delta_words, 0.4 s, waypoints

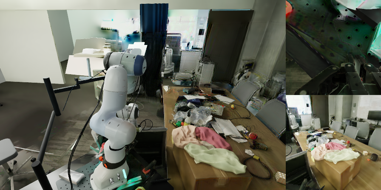R -111 807 727, -12 73 -67, -99 -6 12, 10. Camera 1097, 0 44 90, 100 0 0

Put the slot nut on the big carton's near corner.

R right 37 up 42 away 20 tipnear 1 cw 7 close 9
